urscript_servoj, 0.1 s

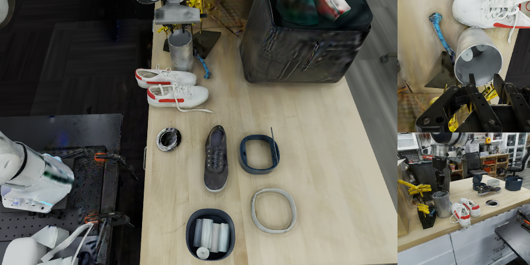R joints 47 21 -1 -107 13 136 -53, 446 499 193, 1 19 -98, -100 1 0, 35. Camera 481 -261 845, 2 46 -89, 100 -6 -1
servoj([0.8181, 0.3735, -0.0154, -1.8762, 0.2213, 2.3803, -0.9268])
rq_move(153)

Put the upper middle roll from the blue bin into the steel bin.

servoj([0.7893, 0.2777, -0.0327, -1.9495, 0.1949, 2.3291, -0.9332])
rq_move(128)
